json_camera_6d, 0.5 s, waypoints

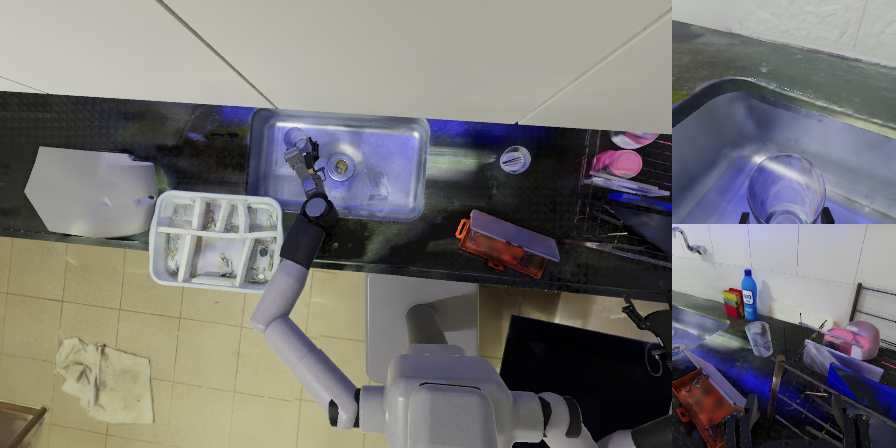R 671 152 983, -34 -90 28, 91 -39 -12, 70. L -111 -235 1392, -27 -78 57, 91 -40 -12, 70. Camera 1442, -12 2 -99
{"right": {"position": [0.671, 0.152, 0.983], "rotation": [-0.219, -0.217, -0.951, 0.914, -0.388, -0.122], "gripper": 0.070}, "left": {"position": [-0.111, -0.235, 1.392], "rotation": [-0.322, -0.481, -0.816, 0.907, -0.404, -0.119], "gripper": 0.070}}

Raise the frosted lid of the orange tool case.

{"right": {"position": [0.671, 0.152, 0.983], "rotation": [-0.219, -0.217, -0.951, 0.914, -0.388, -0.122], "gripper": 0.070}, "left": {"position": [-0.111, -0.209, 1.285], "rotation": [-0.323, -0.482, -0.815, 0.908, -0.400, -0.123], "gripper": 0.070}}
